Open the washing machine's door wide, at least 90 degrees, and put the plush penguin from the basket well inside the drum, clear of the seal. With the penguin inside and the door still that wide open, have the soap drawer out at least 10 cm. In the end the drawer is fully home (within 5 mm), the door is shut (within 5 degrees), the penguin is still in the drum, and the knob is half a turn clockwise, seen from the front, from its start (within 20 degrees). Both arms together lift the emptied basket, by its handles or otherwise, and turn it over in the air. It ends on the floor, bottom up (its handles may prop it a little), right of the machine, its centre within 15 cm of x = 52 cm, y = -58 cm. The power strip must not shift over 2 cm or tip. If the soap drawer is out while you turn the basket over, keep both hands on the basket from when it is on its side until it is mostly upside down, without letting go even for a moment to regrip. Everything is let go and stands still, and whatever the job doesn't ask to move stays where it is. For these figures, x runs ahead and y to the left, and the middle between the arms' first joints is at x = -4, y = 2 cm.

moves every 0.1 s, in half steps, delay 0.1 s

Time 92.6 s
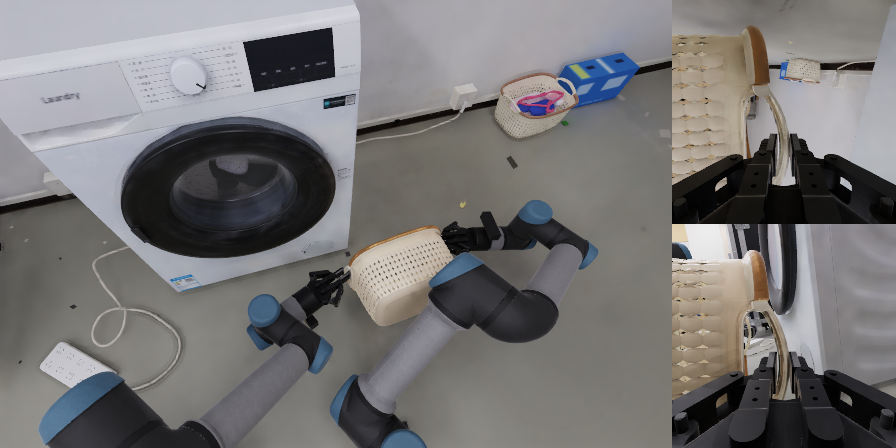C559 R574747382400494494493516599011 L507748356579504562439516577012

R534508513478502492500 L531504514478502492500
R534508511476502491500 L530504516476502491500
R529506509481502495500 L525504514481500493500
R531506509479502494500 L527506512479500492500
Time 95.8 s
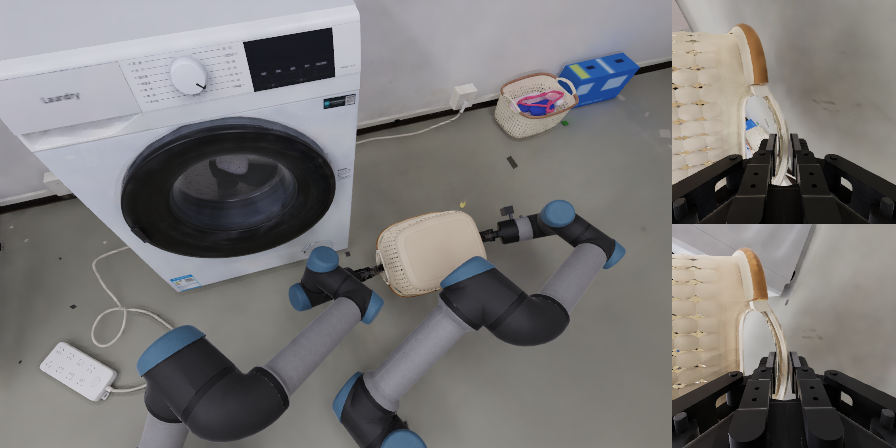C559 R602766391407536496530583547012 L534767367580539545449584519012

R506542502489502496500 L502540505487500500500
R506542502489500496500 L502540505487500500500
R506540502489500496500 L502540505485498499500
R506540502489500494500 L500542504488498498500
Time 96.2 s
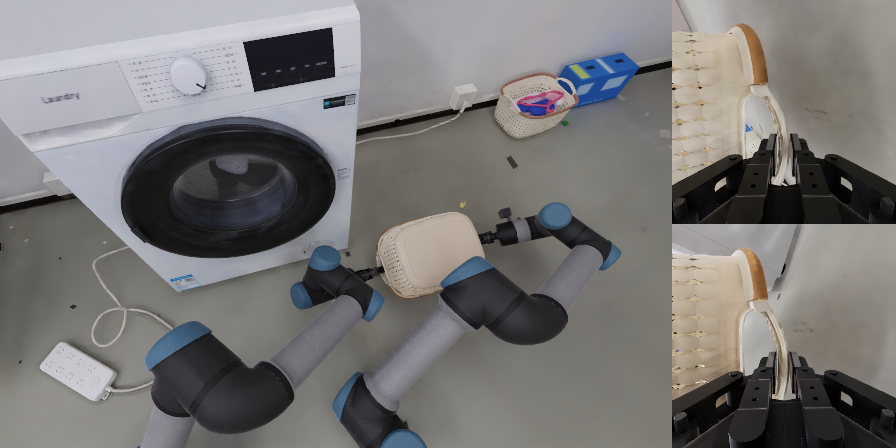C559 R603772392408538494532585542012 L535772368581541543449585514012

R506540502489502494500 L502540507488500498500
R503536503491500497500 L500534506490500498500
R503536503491500497500 L500534506487500500500
R504538501489500496500 L500536504487498500500
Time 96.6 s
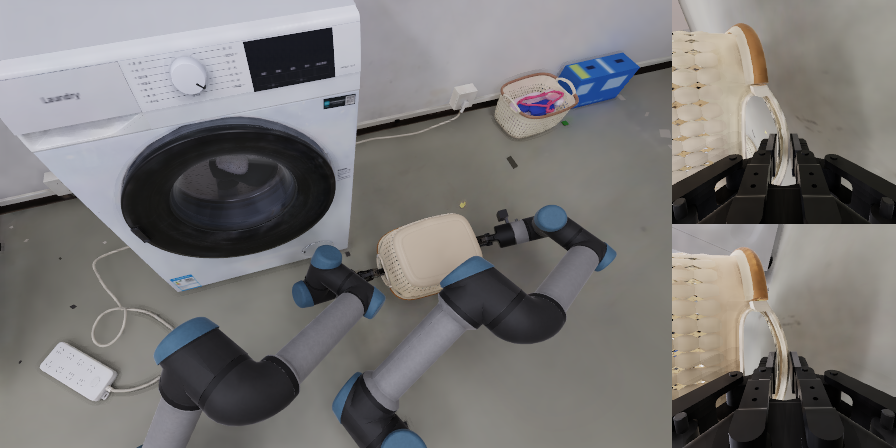C559 R604777392409541493535586537012 L536777368581543540450586508012

R504540501488502493500 L500540504485500499500
R504540501487500495500 L500538504488500498500
R502536501489500496500 L499536504488500498500
R502534501491500497500 L500534504490498498500
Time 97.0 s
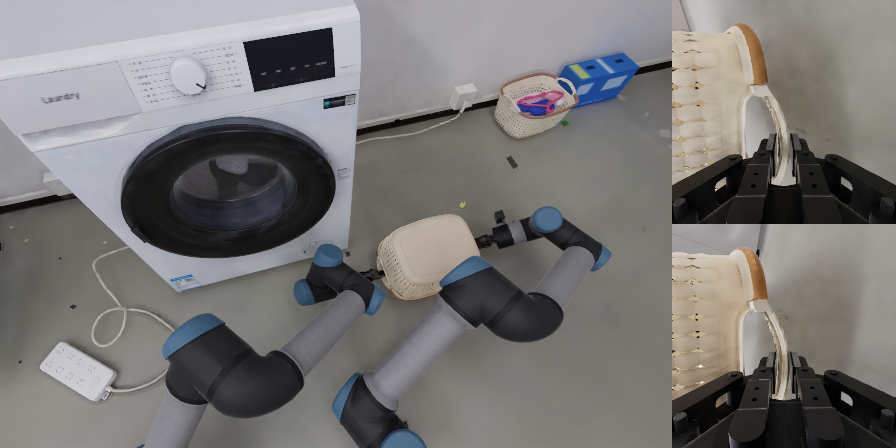C559 R605782392410543490539587530012 L537783368582545537452587502012

R502530501493500497500 L499530504490498498500
R502530501493500497500 L498528506490500498500
R502526501493500497500 L499524504492500499500
R502524501493500497500 L499522504492500499500
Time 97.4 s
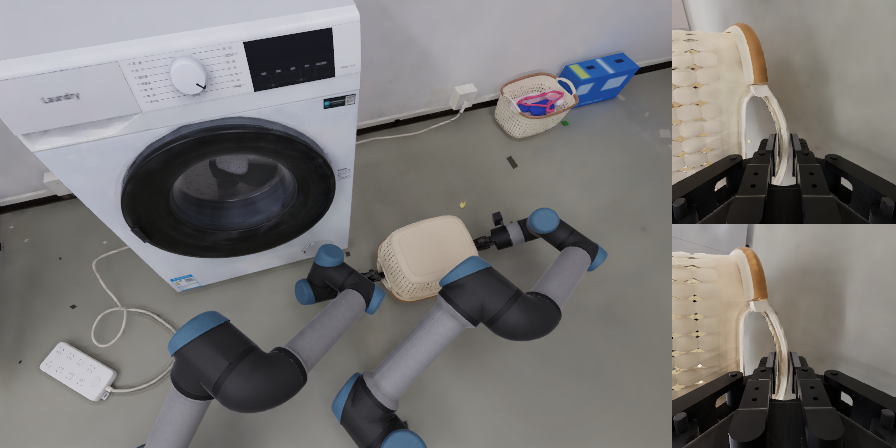C559 R606786392411545488541587526012 L538787369582545535453588497013

R501522503492500499500 L499520504492500499500
R502522501492500499500 L499522504492500499500
R499520502493500497500 L499520504492500499500
R500520500494500498500 L497520501492500499500
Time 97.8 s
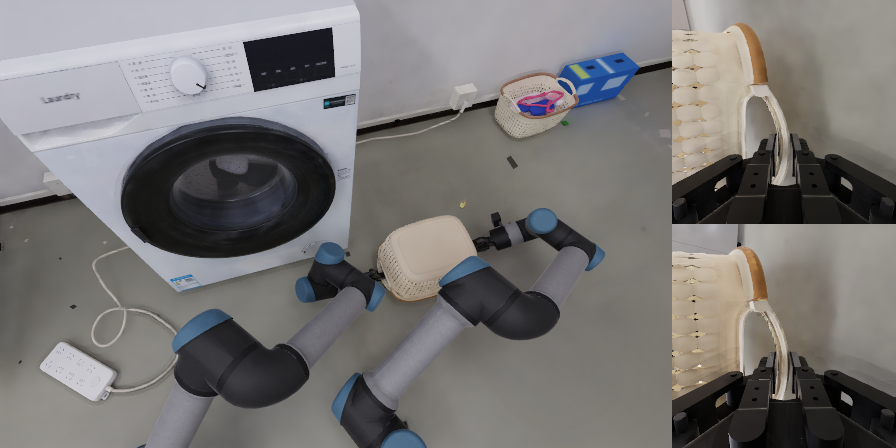C559 R606789392412546486542588522012 L538789369583546532453588493013

R499518502494500498500 L497518503492500499500
R500518500 L497518501494500500500
R500516500494500498500 L497516501
R500516500 L497516501494500500500
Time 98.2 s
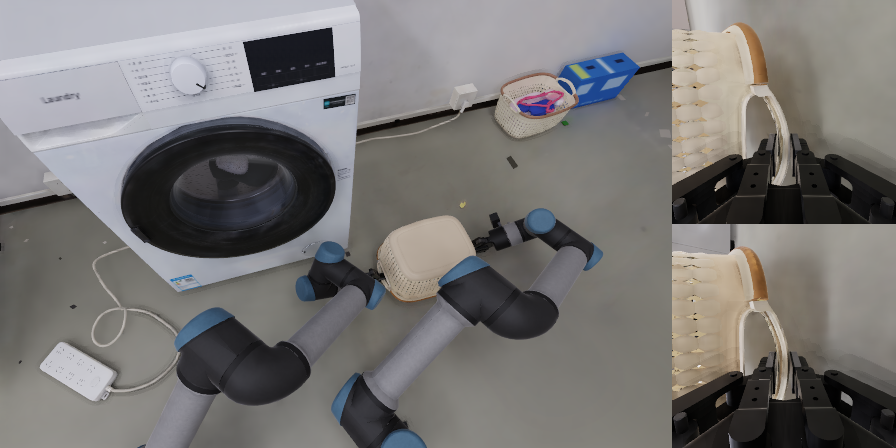C559 R606790392413547485544588520012 L538791369583547531454588490013

R500514500494500498500 L497514503
R499514502 L499514504494500500500
R499514502 L497514501
R499514502496500499500 L497514501496500499500
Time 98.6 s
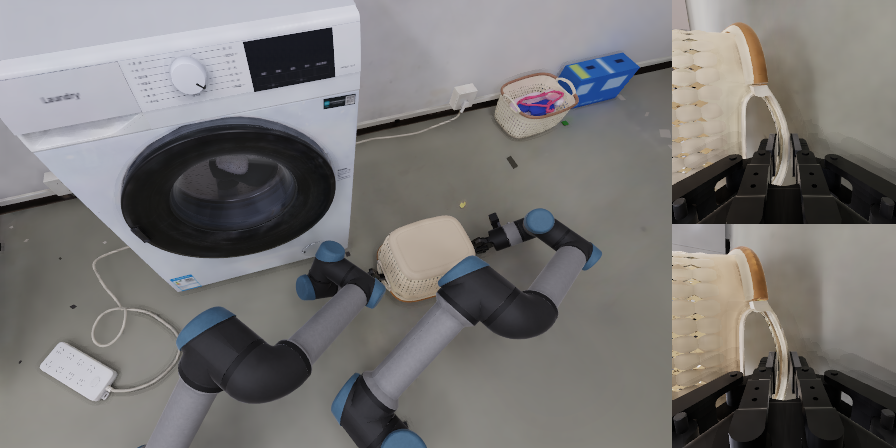C559 R607791392413547484545588518012 L539792369583547529454588488013

R500514500 L497514501496500499500
R499514502496500499500 L497514501
R499514502496500500500 L497514501496500500500
R499514502 L497512501494500500500
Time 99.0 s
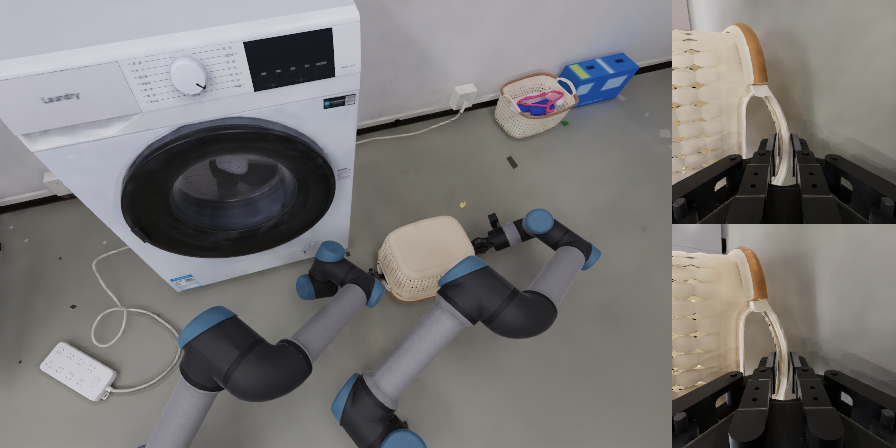C559 R607792392414548484545588516012 L539793369583547529455588487013

R500514500496500499500 L499514502494500500500
R500514500 L497514501
R499512502496500499500 L497514501
R499508502 L497510503
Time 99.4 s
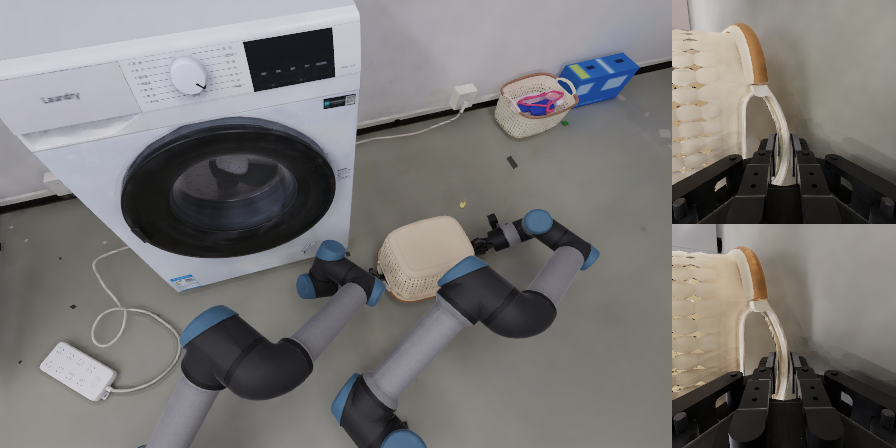C559 R607794392414548483546588514012 L539794370584548527455588485013

R499506502 L497510501
R498506499 L496508500
R498506499 L496508500
R498506499 L496508500
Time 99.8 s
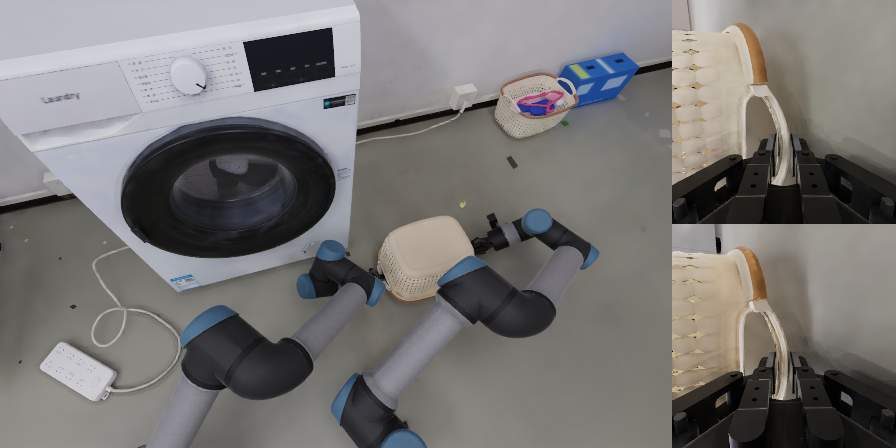C559 R607794393414548482546588514012 L539794370584548527455588485013

L497506501
L497504501
hold
R500500500500500500504 L497502501498498499504
hold
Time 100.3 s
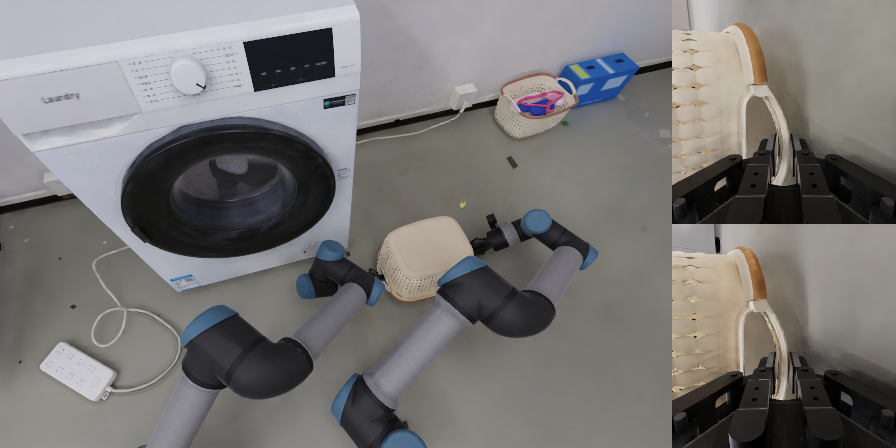C559 R607795393414548482546588513012 L539795370584548527455588484013

hold
hold
hold
hold
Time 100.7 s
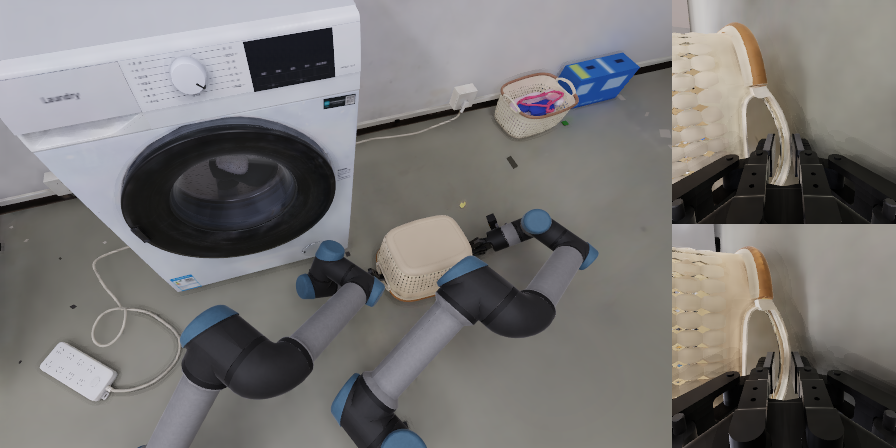C559 R607795393414548482546588513016 L538795370583548527455588484017

hold
hold
hold
hold
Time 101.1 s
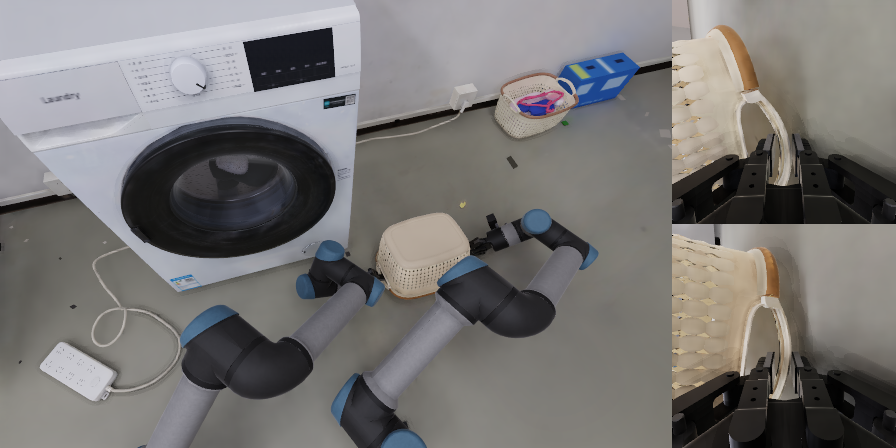C559 R607795393414548482546588513016 L538795370583548528455588483017

R508496501 L493496497
R516492504 L487490495
R522488504 L481486493
R524488505 L481482493
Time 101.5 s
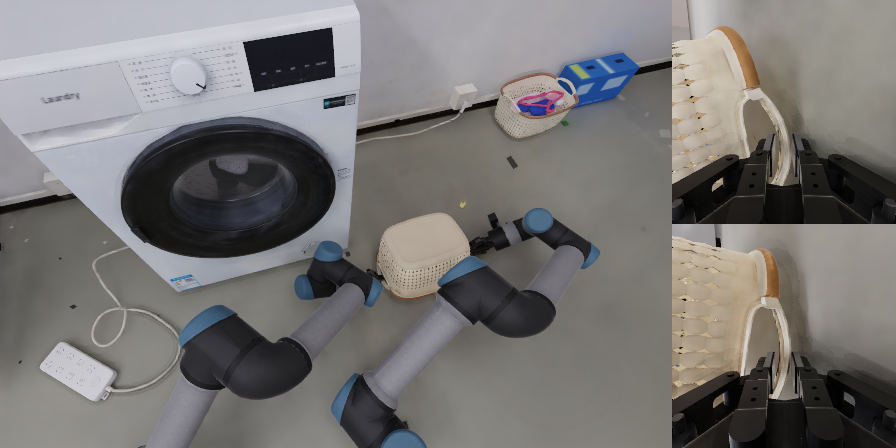C559 R608794393414548482546588514016 L537795369583548528455588483017

R525488503 L479480492
R525490503 L479478494
R515494499 L487482495
R513488500 L491478497
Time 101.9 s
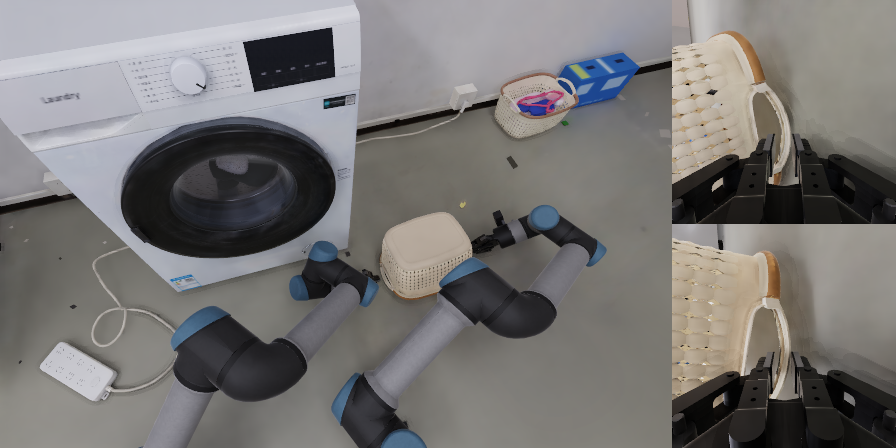C559 R612792394414548482546588514016 L533793368583548528455588483017

R513480500 L491470497
R518470503 L487462495
R519470501 L487460495
R517470500 L487460495
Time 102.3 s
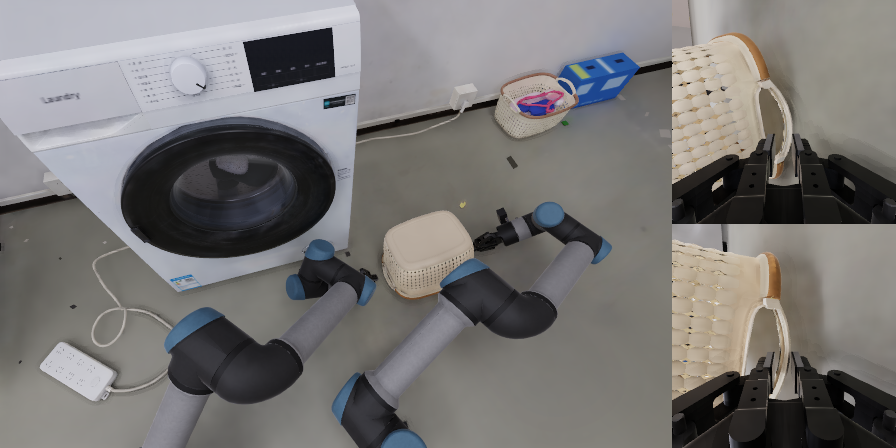C559 R614788395414548482546588514016 L531790367583548528455588483017

R517470500 L487460495
R516474502 L487464495
R513486500 L493476497
R507496498 L496486499
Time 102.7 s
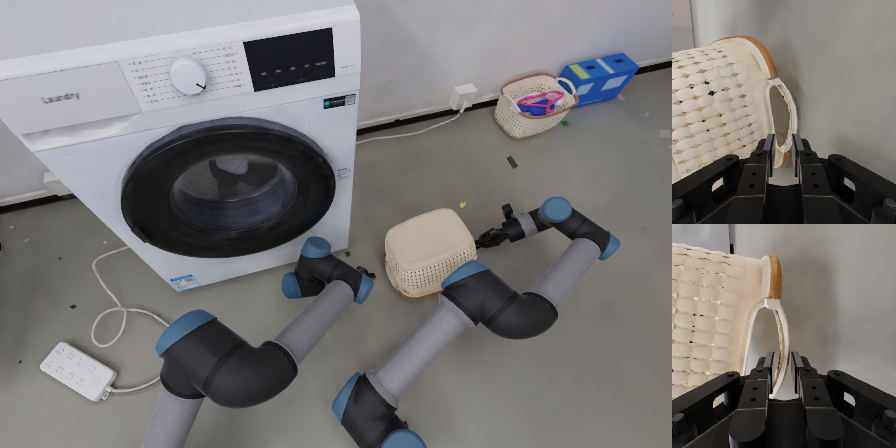C559 R617783395414548482546588514016 L529785367583548528455588483017

R501500496 L500492500
L501492498
L501490498
R503496499 L500490500
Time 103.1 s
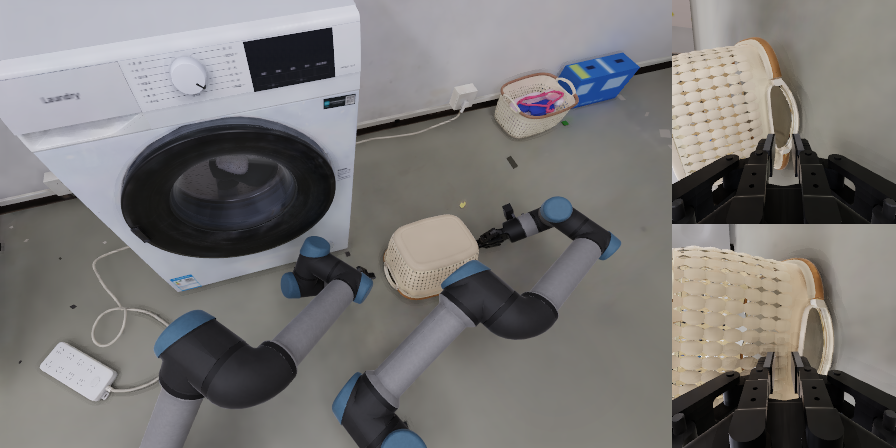C559 R617783395414548482546588513016 L528784367583548528455588483017

L500494500
hold
hold
hold
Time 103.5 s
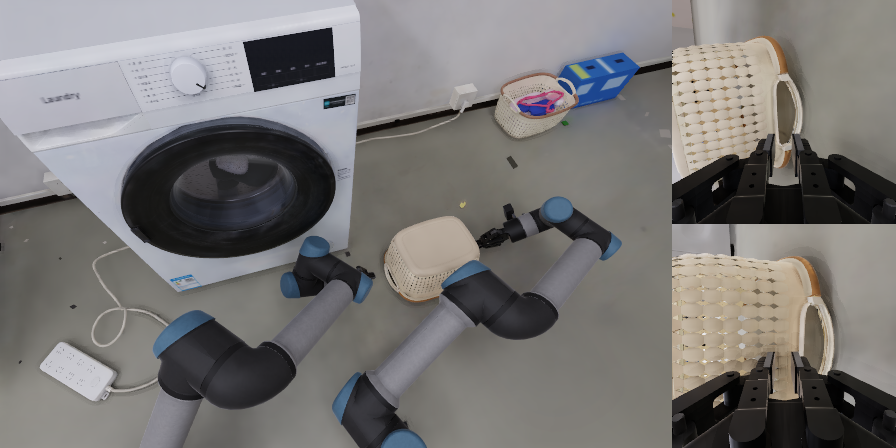C559 R617783395414548482546588513016 L528783367583548528455588483017

hold
hold
hold
hold
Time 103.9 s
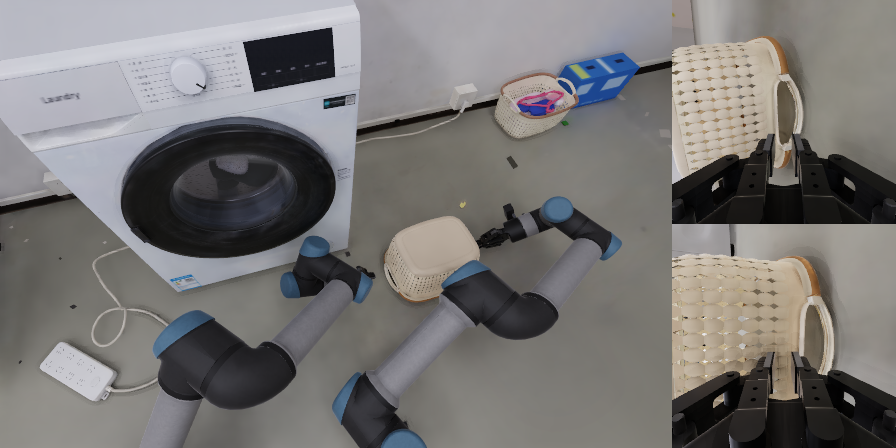C559 R617783395414548482546588513016 L528783367583548528455588483017

hold
hold
hold
hold
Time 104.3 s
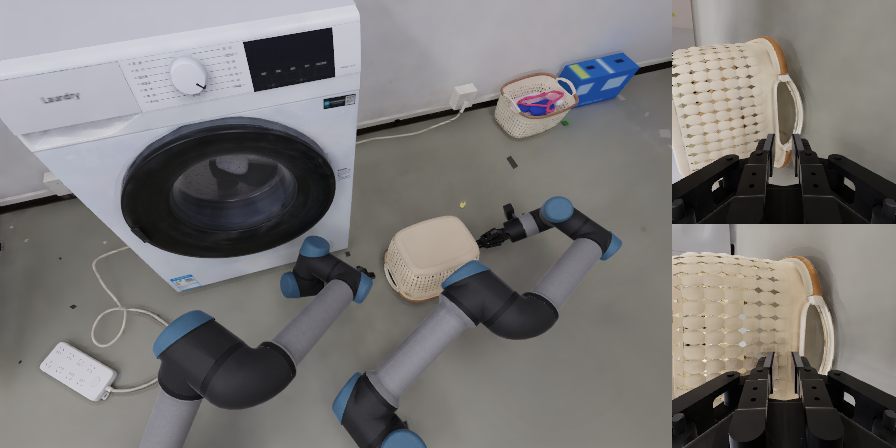C559 R617782395414548482546588513016 L528783367583548528455588483017

hold
hold
hold
hold
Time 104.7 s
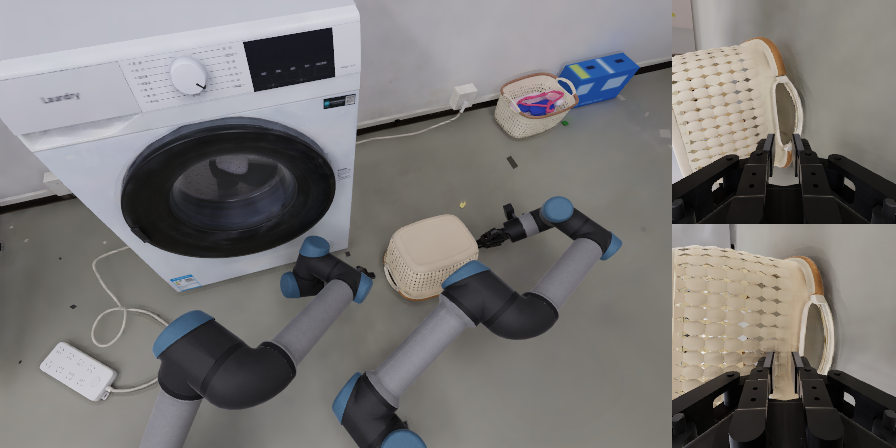C559 R617782395414548482546588513016 L528783367583548528455588483017

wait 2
R509492499501500496500
R518484498503500491500
R518484498503500491500
R520484499502500488500
R520482497502500488500
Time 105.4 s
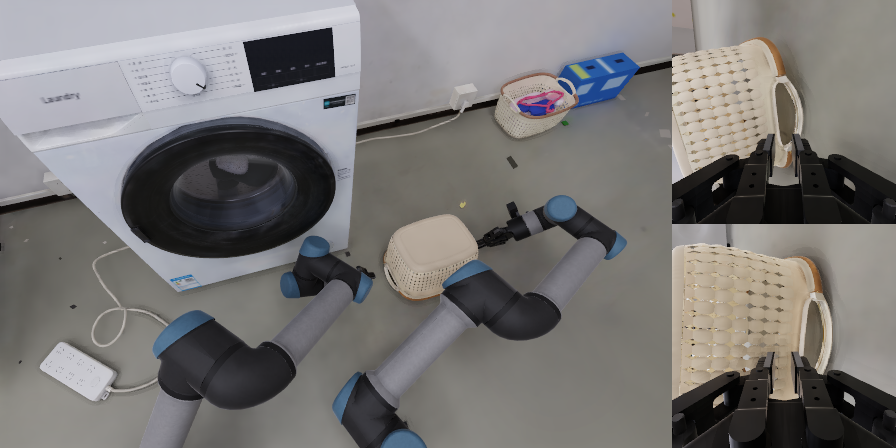C559 R620780395416552483550585515016 L528783367583548528455588483017

R520482497502500488500
R518484496503500491500
R522484499504500489500
R520484499504500489500
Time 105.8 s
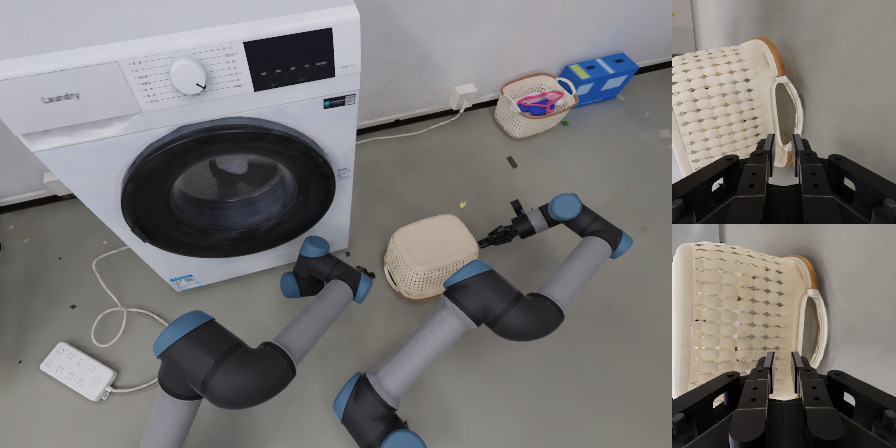C559 R623777394420558484556582516016 L528783367583548528455588483017

R511490500500500494500
hold
hold
R500506500
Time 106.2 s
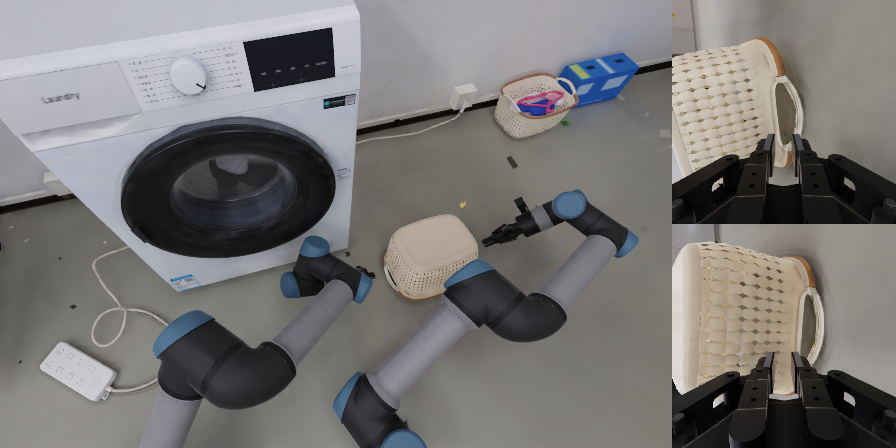C559 R625774394422561485559579517016 L528783367583548528455588483017

R500506500
R500506500
R500504500
R500504500
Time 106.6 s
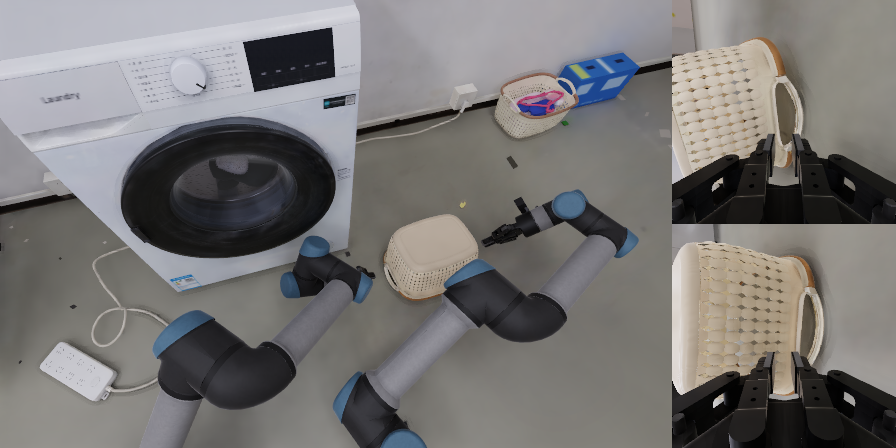C559 R625775394422561484559579517016 L528783367583548528455588483017

hold
hold
hold
hold
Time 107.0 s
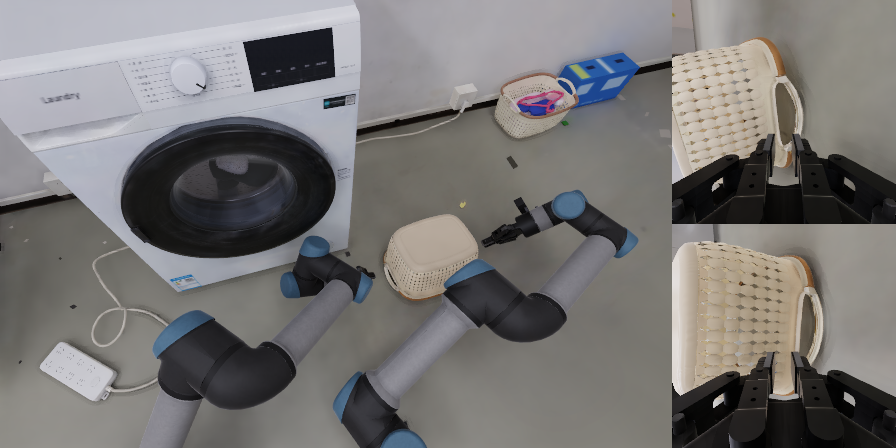C559 R625775394422561484559579517016 L528783367583548528455588483017

hold
hold
hold
hold
